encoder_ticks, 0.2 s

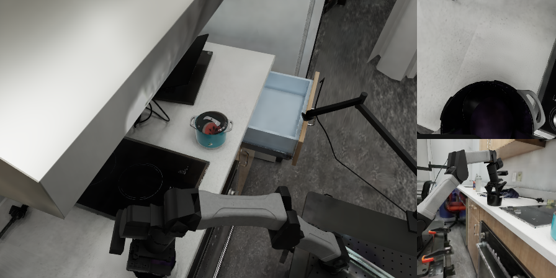R joints 44 134 148 -79 3 5, 355 336 71, 34 25 -91, 62 -79 1, 73. Camera 68 515 883, 40 -52 -75, -79 -61 0
2550,3574,3731,1146,2085,2107,73

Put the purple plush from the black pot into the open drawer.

2546,3625,3777,1161,2072,2102,72
